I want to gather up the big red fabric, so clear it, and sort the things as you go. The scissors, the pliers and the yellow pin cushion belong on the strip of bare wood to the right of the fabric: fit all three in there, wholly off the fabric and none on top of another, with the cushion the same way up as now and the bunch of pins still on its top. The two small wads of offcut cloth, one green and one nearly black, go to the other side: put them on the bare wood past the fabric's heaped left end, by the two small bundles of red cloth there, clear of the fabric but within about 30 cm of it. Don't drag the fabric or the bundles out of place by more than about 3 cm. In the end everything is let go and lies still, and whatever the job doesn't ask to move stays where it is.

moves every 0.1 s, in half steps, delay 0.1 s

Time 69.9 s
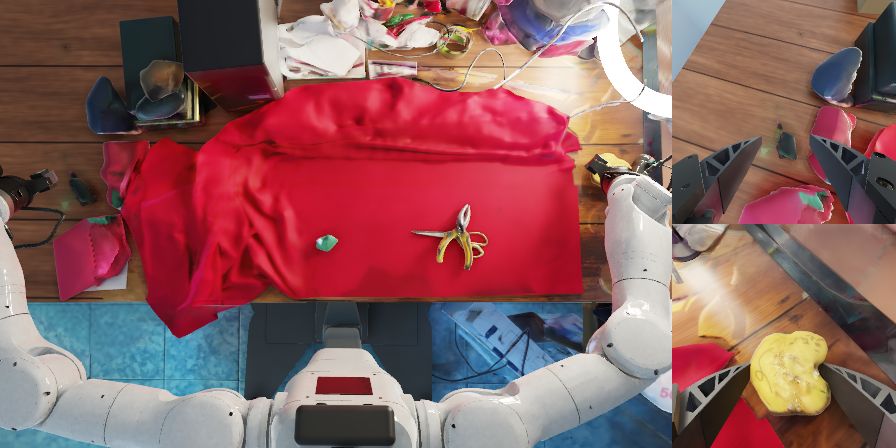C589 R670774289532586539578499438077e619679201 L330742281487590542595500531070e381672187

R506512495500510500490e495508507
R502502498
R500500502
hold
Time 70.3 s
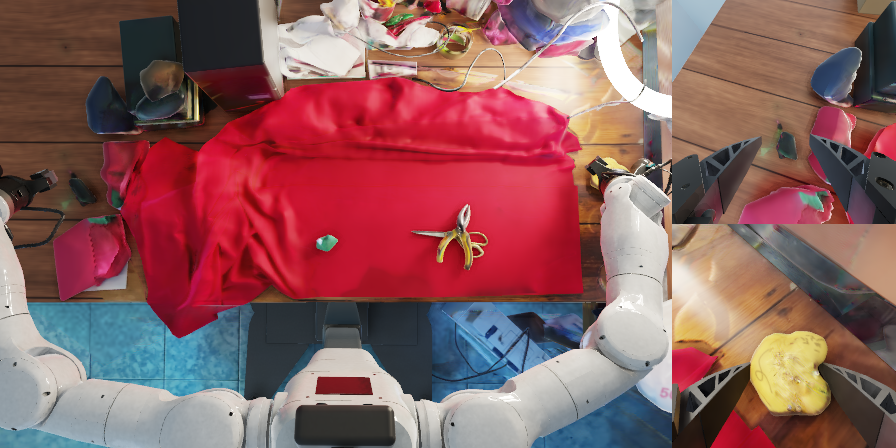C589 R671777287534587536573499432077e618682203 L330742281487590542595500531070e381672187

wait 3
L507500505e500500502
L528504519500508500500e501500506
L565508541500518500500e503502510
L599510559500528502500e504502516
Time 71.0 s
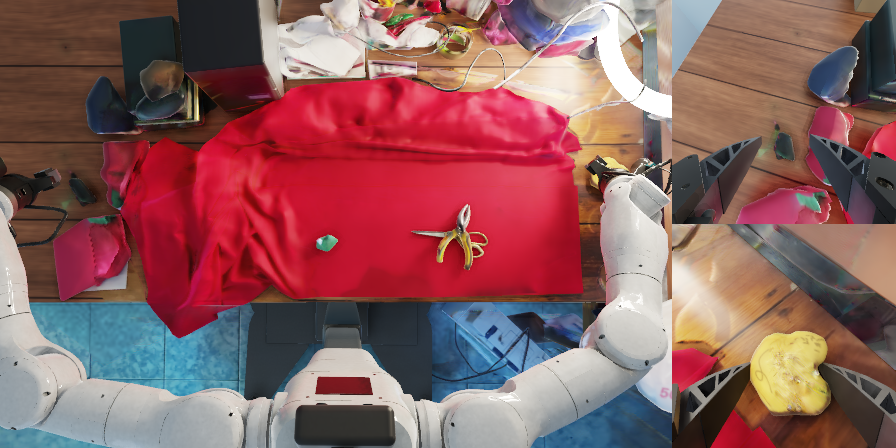C589 R671777287534587536573499432077e618682203 L334742283488590542596500528070e381672187

L631514568500536502500e504502518
L661516570500542502500e504502522
L691516567502548502500e507500523
L718516556504552500500e507498525
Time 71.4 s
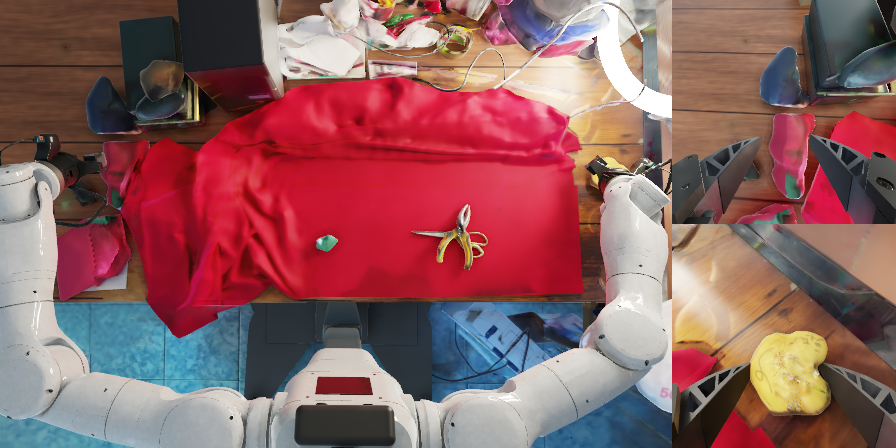C589 R671777287534587536573499432077e618682203 L361745295497590544600502502070e382673191

L734514536502556500500e509498527
L747510512502558500500e509498529
L754508487504560500500e509496529
L753508455504560496500e511494529
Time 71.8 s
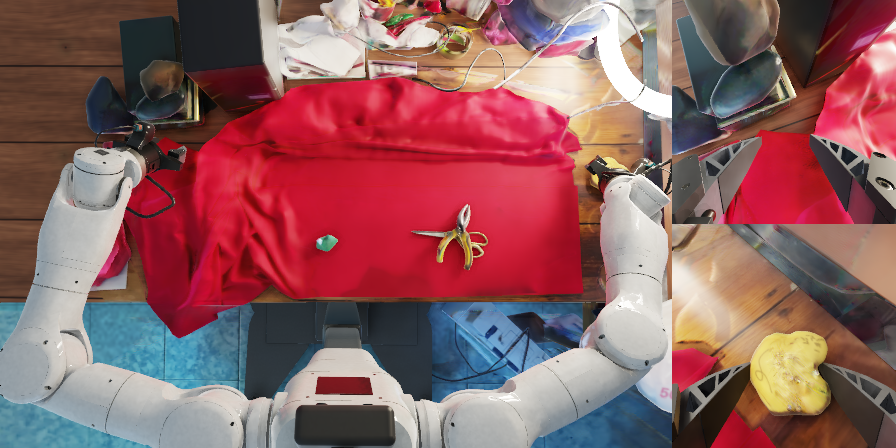C589 R671777287534587536573499432077e618682203 L408748301514589543593503463070e384673196

L743504428503558494500e511492529
L725500404501556494500e511492527
L704496384501554494500e511492527
L681494373499550494500e511492527
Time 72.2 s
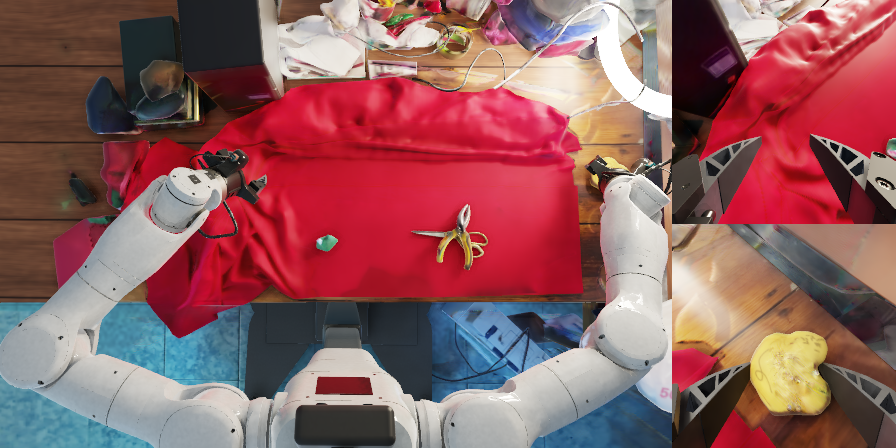C589 R671777287534587536573499432077e618682203 L455749285533587536571502430070e386671202

L654492366499546494500e513490525
L628490371499540492500e510490521
L599490380497534494500e510492517
L573490397498528496500e508494515
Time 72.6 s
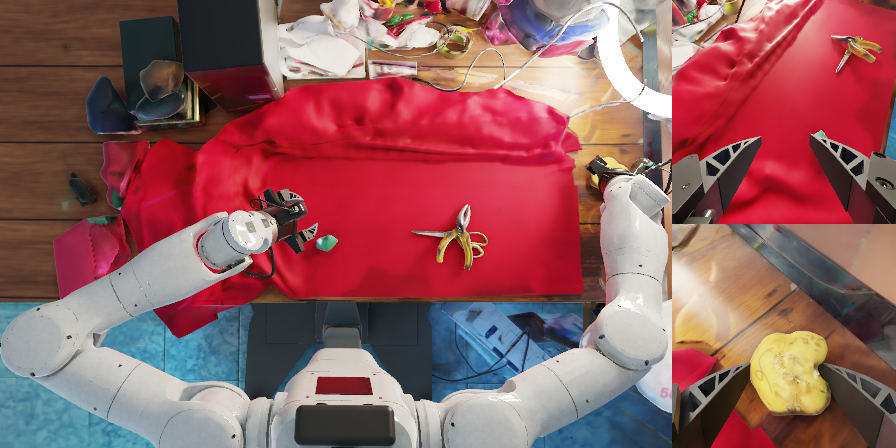C589 R671777287534587536573499432077e618682203 L485748259546586523547499412070e388670206

L549492422498520496500e505494509
L527494455498512498500e503496506
L510498483e502498502
L504498496
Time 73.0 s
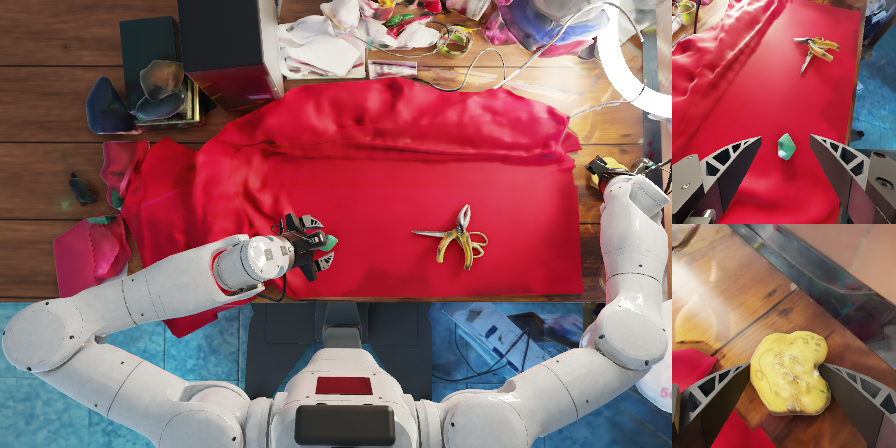C589 R671777287534587536573499432077e618682203 L493747246550585516536497407070e389669208

hold
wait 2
L502536504500498498500e505512509
L503618510e520542532
L497690492e533570545
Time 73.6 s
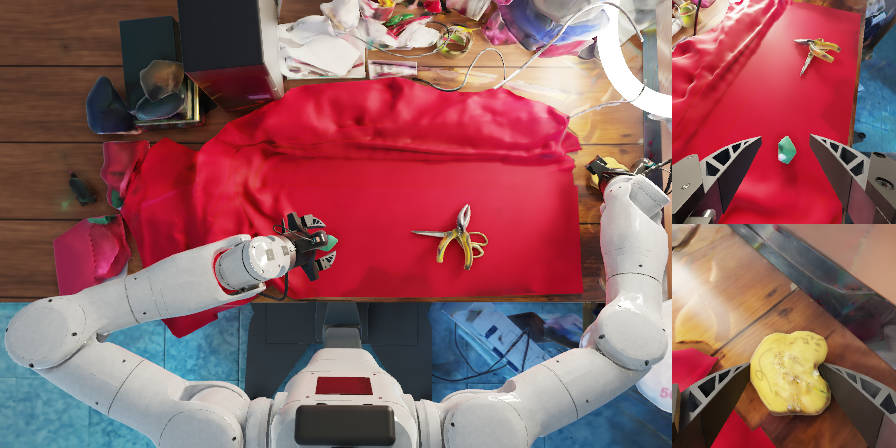C589 R671777287534587536573499432077e618682203 L494752248551584518536498407070e390671209

L496672464494504505500e532566535
L496590464494504505500e516536516
L501524488
hold
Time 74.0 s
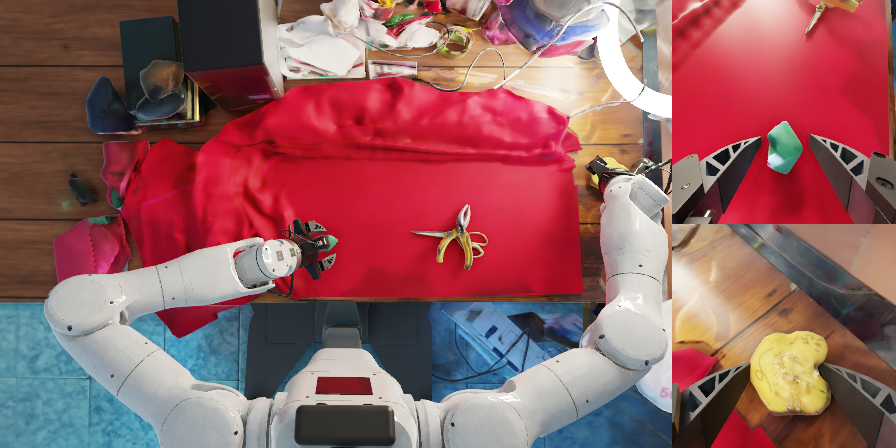C589 R671777287534587536573499432077e618682203 L494776244550585516535497406070e395680215

hold
hold
R500500500500500500514 L498506500500500500460
R500500500500500500513 L498508500500500500460
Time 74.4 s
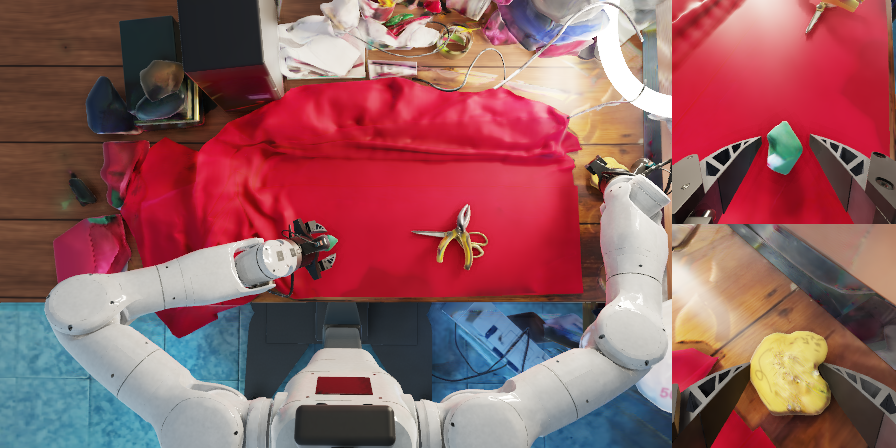C589 R671777287534587536573499432077e618682203 L494776245550585516535497406063e395680215

R500500500500500500511 L500506498500500500460
L500502498500500500464
L500502498500500500470
L500502498500500500471
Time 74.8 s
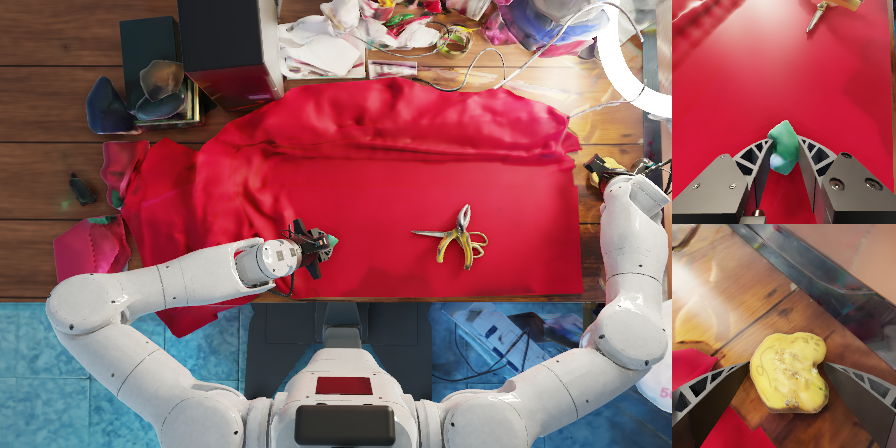C589 R671777287534587536573499432088e618682203 L494777245550585516535497407030e395680215

L500502498500500500471
L498502498500502500471
L498490498
L498478500
L502468502
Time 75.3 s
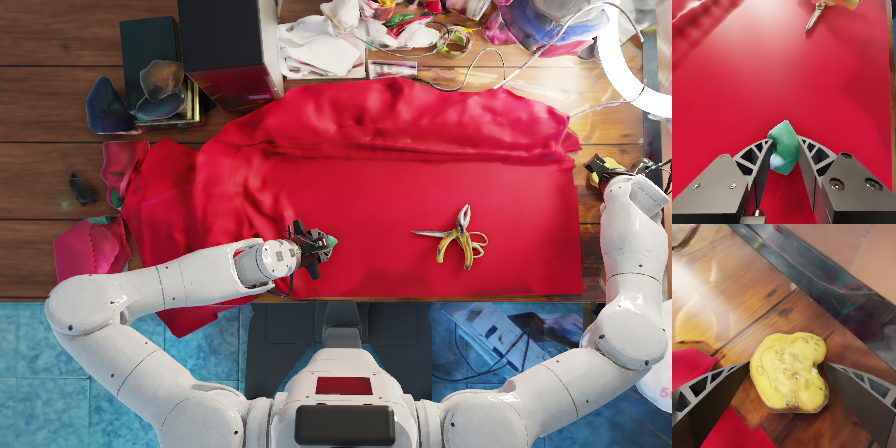C589 R671777287534587536573499432088e618682203 L494776244550585516535497406029e394680215

L504464504
L502464504
L502466504
L502466504
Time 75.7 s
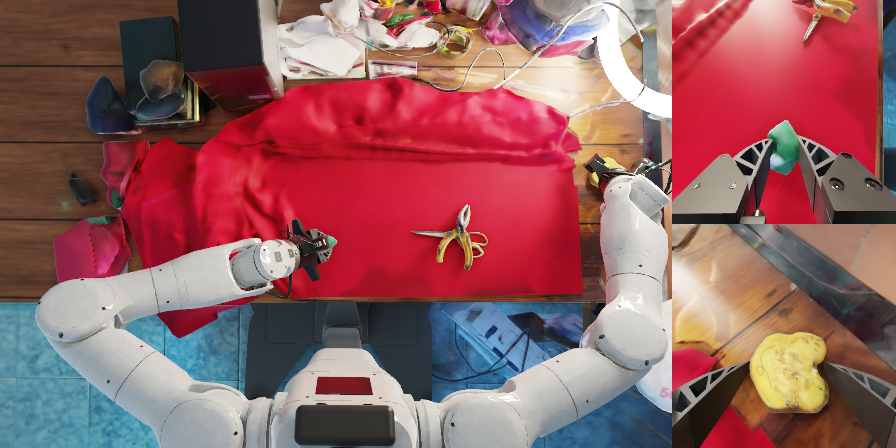C589 R671777287534587536573499432088e618682203 L494771244550585516534497406029e393677213

L502466502
R500492500 L502464504
R500482500 L502464504
R502474498 L502464504
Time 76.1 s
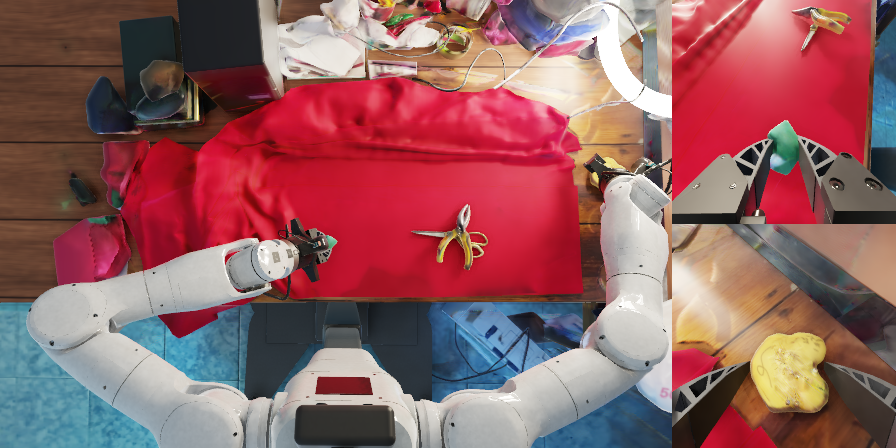C589 R671776288534587536573499432088e618681203 L493765244550585516535497406029e392675212

R502474498 L502466502
R500474500 L504466502
R500476500 L504466502
R500476500 L502464502
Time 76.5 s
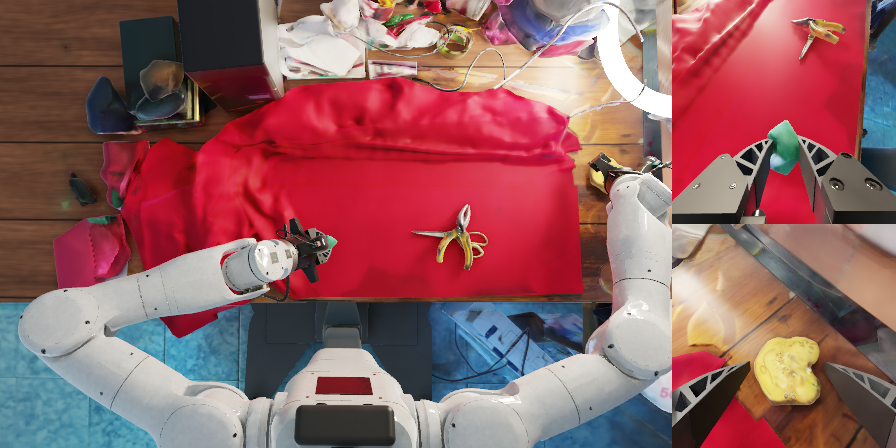C589 R671771287534587536573499432088e620679201 L494759244550585516535497406029e390673210

R500476498 L502464502
R500474500 L502464504
R500474500 L502466504
R500474500 L502466502
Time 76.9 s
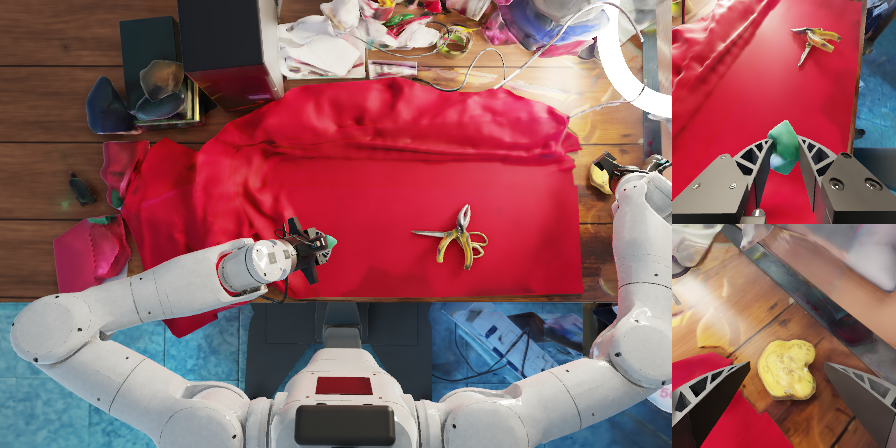C589 R671766287534587536573499432088e621677199 L494753244550585516535497406029e390671209

R500474500 L502466502
R500474500 L502464502e500476498
R500476500 L502464502e500474498
R500476498 L502464504
